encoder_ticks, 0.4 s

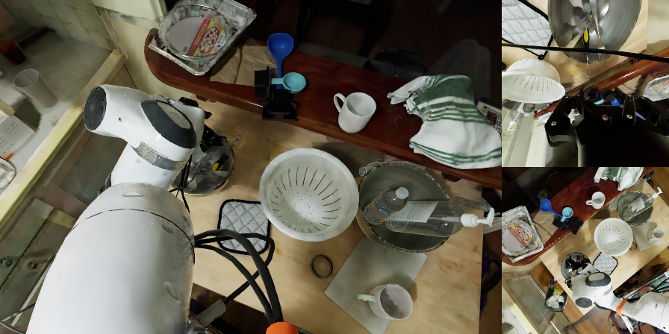R joints 36 -1 6 -127 -49 137 106, 507 328 255, 57 -17 -80, 47 87 15, 70. Camera 194 41 897, 37 21 -90, 51 -86 0
2455,2037,2111,602,1490,3605,3251,70

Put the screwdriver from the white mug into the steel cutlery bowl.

2456,2019,2113,584,1516,3586,3221,70
